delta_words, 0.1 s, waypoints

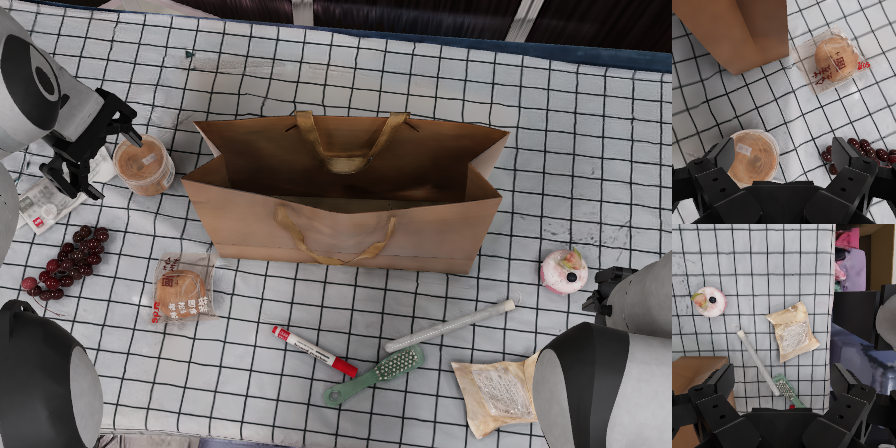R 286 797 100, -2 100 -3, -14 -4 -99, 85. L -310 933 369, 29 94 -17, -51 0 -86, 85. Camera 1095, 0 96 29, 100 0 0

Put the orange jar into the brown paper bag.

L left 19 down 39 away 49 tipnear 2 cw 3 tipright 3
